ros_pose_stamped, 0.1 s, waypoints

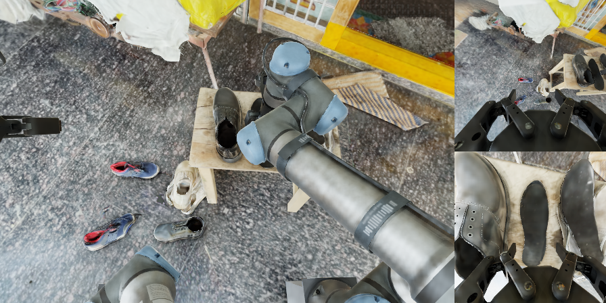R 506 -133 570, 0 0 -100, 10 -100 0, 88. L 379 362 850, 49 1 -87, 0 -100 0, 88. Camera 134 7 1292, 39 -2 -92, -3 -100 1
right_pose: {position: {x: 0.5060, y: -0.1332, z: 0.5701}, orientation: {x: -0.999, y: -0.049, z: 0.002, w: 0.001}}
right_gripper: {position: 0.0876}
left_pose: {position: {x: 0.3786, y: 0.3619, z: 0.8502}, orientation: {x: -0.968, y: -0.001, z: -0.251, w: 0.003}}
left_gripper: {position: 0.0876}

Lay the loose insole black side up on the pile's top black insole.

right_pose: {position: {x: 0.5046, y: -0.1350, z: 0.5593}, orientation: {x: -0.999, y: -0.050, z: 0.002, w: 0.001}}
right_gripper: {position: 0.0816}
